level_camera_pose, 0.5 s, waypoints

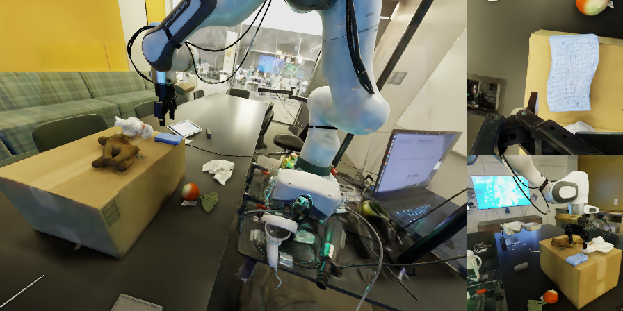R -261 272 655, 0 100 0, -8 0 -100, 85. Camera 625, 8 52 85, 99 -15 0
R435568414500600500492500400085

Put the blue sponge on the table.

R435589413500600500490500400085
